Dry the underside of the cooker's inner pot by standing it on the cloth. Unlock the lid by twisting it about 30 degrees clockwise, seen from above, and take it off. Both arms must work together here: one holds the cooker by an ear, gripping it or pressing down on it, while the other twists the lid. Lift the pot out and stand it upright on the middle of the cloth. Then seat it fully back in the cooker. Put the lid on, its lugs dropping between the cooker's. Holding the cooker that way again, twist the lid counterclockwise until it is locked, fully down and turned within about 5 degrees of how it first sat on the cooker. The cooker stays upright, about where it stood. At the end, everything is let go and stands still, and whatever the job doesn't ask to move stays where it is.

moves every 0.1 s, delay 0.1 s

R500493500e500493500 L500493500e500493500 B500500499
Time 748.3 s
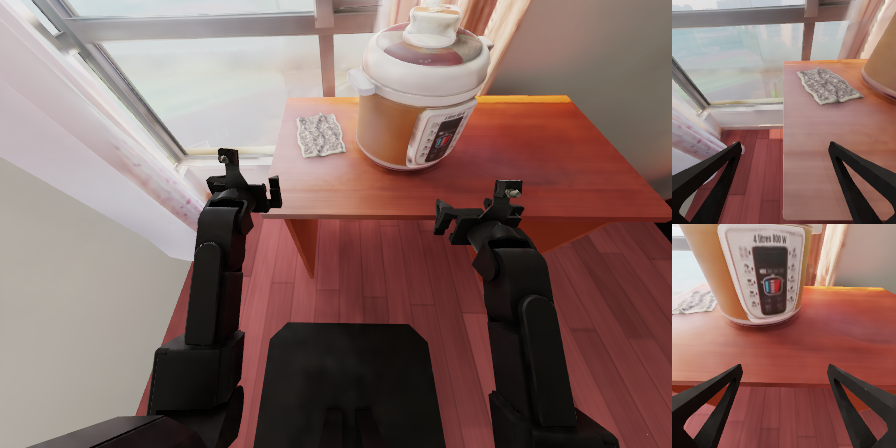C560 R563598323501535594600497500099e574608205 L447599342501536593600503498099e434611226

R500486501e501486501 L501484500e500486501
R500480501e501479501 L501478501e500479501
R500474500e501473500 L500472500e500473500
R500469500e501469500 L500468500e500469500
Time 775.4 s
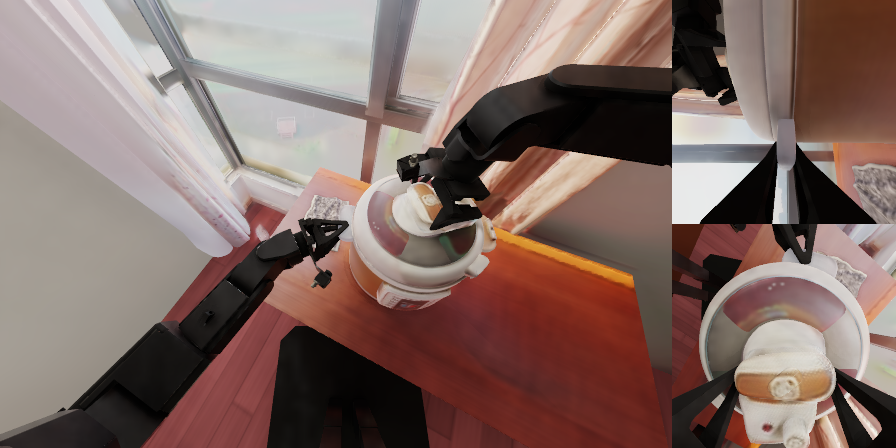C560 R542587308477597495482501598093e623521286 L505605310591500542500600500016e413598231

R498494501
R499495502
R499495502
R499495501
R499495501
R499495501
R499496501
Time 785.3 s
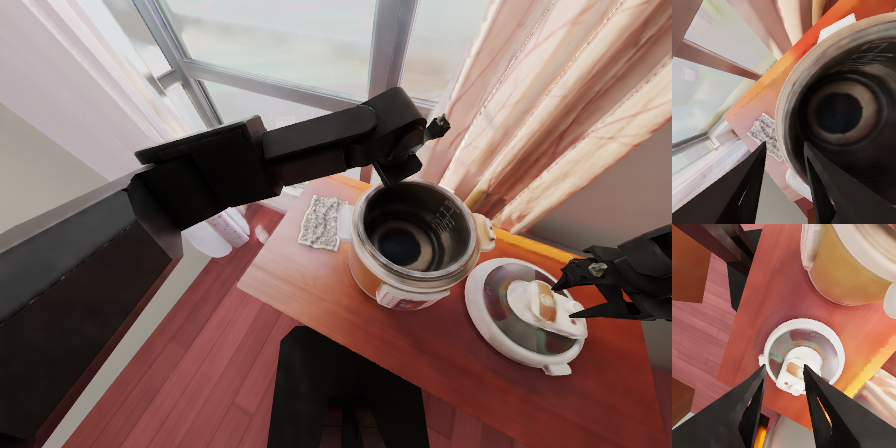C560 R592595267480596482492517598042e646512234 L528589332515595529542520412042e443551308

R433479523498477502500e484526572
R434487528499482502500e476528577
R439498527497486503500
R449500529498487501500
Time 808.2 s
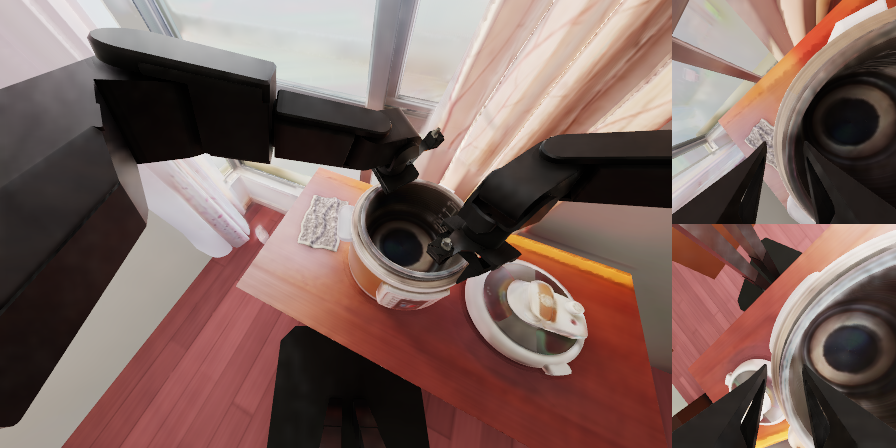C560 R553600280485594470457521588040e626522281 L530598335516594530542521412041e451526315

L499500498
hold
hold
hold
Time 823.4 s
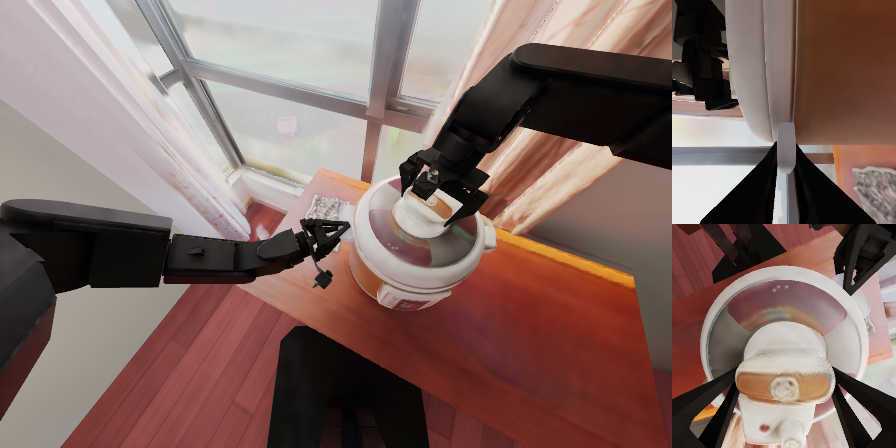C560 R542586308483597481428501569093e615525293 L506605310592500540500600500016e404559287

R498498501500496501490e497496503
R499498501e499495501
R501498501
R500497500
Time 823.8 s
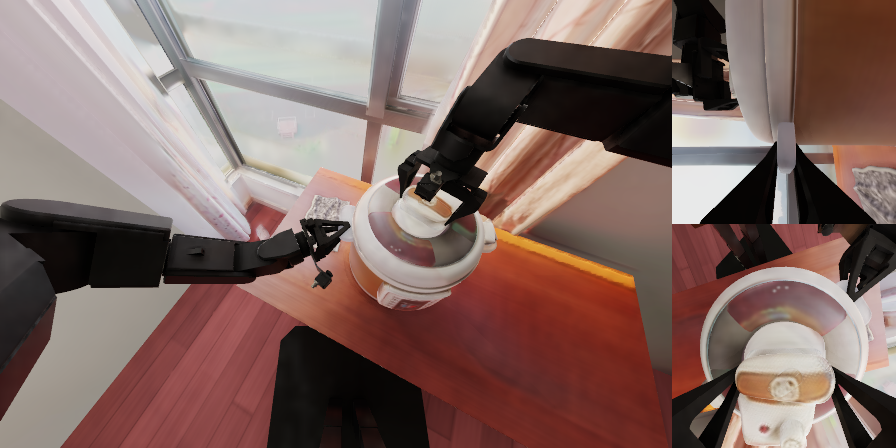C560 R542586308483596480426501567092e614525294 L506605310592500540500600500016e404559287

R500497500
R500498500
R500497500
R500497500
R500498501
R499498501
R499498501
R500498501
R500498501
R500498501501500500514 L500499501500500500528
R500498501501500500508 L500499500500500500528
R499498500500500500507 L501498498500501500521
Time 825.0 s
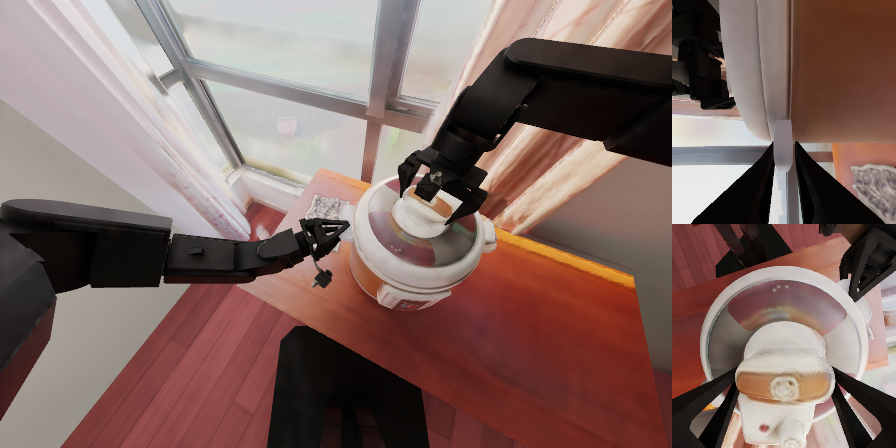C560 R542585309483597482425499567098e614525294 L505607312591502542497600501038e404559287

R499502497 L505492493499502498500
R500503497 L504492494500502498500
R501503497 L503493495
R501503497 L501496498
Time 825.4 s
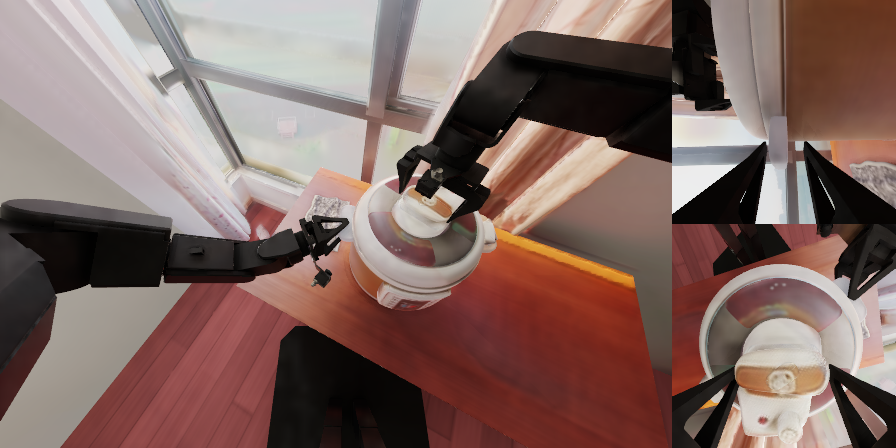C560 R542585309483597482425499567098e614524294 L506606311591502541498600500041e404559287

R500502497 L501497498
L500498499
R503498498 L490499496
R506497496 L480499491
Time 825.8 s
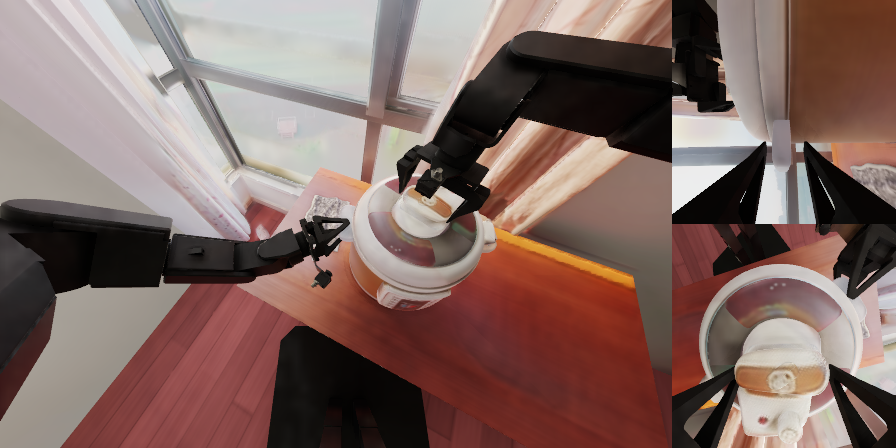C560 R542585309483597482426499567099e614524293 L505606310591501541499600500041e402558285

R505494496 L467500486
R505492497 L462501481
R503487501 L467505480
R504484502 L475506483
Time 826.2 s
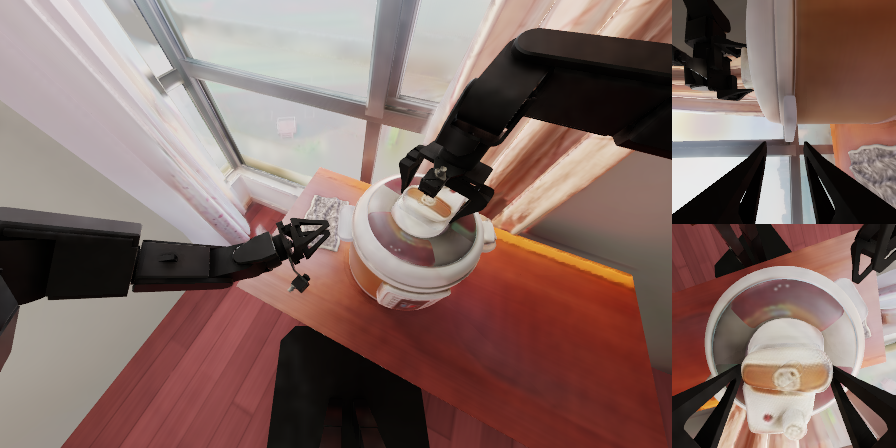C560 R542583308483597481426500567099e614522293 L491605306591500542499600502041e395555281

R505482503 L490503490
R506480503 L498502494e496502493
R505476506e500469499 L502502495e499504495
R505473508e498466499 L501501496
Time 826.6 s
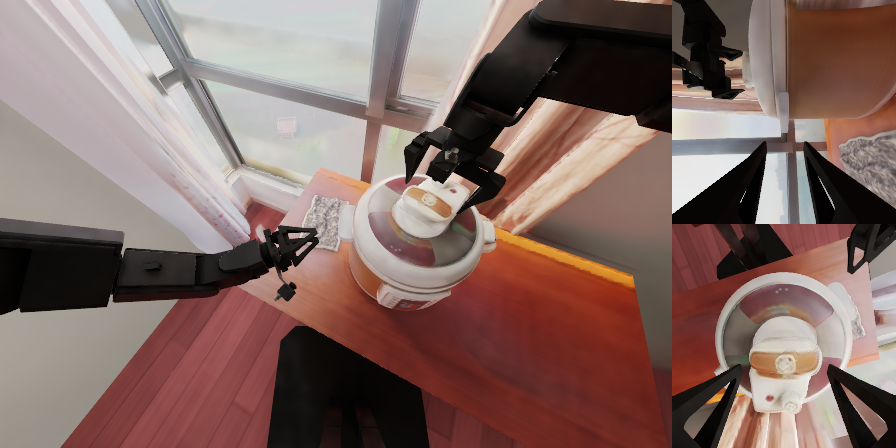C560 R543575308482596480425500567099e615515293 L488606303591502541498600500041e392554278

R505475511 L500498500
R503479509
R503489505
R502494504
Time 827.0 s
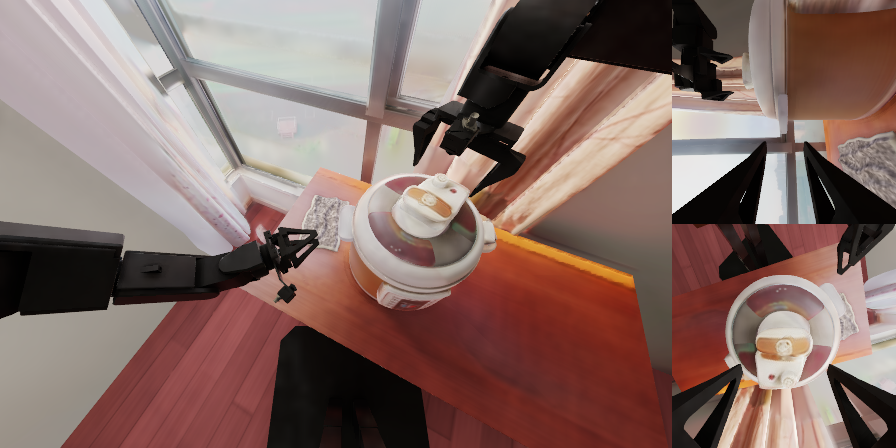C560 R545568312483597482426499567099e614506293 L488606303591501541499600500041e392554277

hold
hold
hold
hold
hold
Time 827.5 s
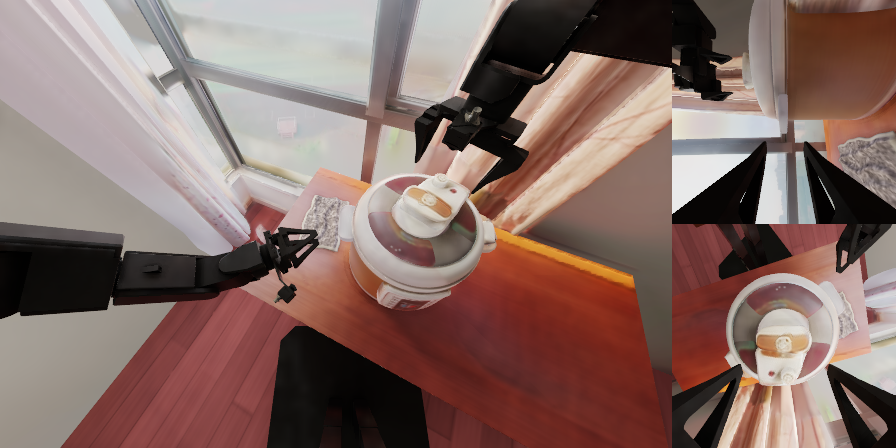C560 R545568312483597482426500567099e614506292 L488606303591501541498600500041e392554277

hold
hold
hold
hold
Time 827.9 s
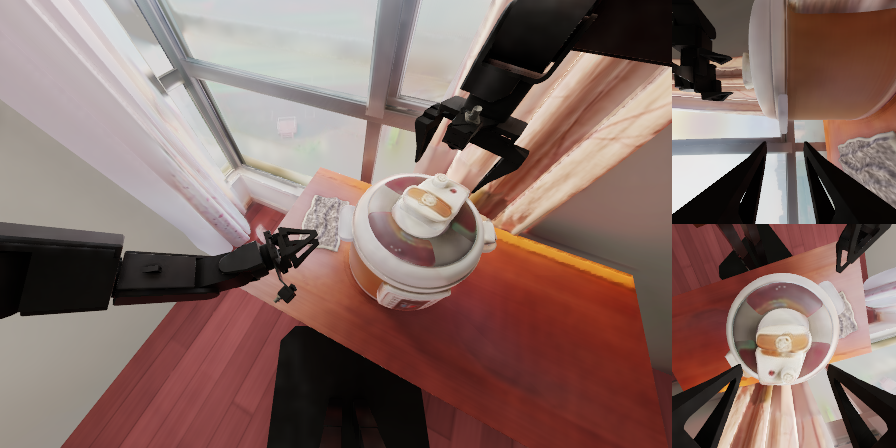C560 R545568312483597482426500567099e614505292 L488606303591501541498600500041e392555277

hold
hold
hold
hold
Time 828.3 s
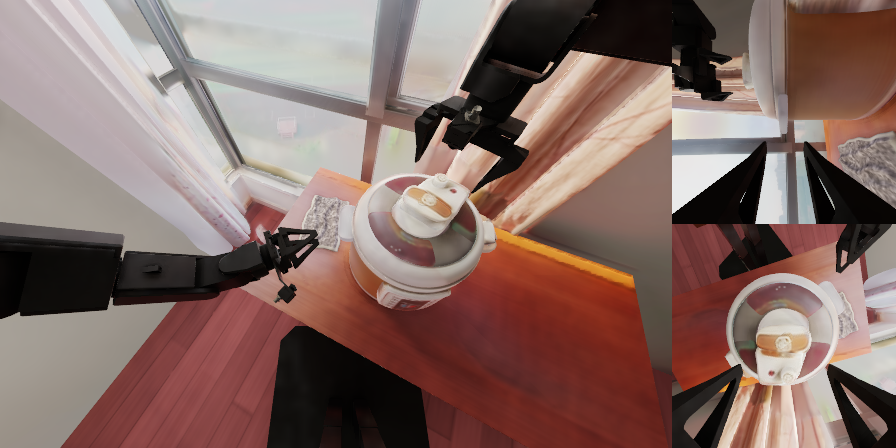C560 R545568312483597482426500567099e614505292 L488606303591501541498600500041e392555277

hold
hold
hold
hold
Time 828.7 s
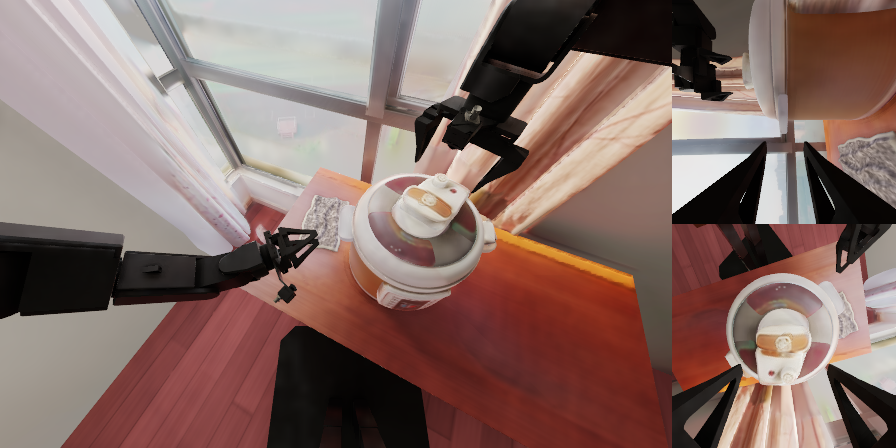C560 R545568312483597482426500567099e614505292 L488606303591501541498600500041e392555277

done
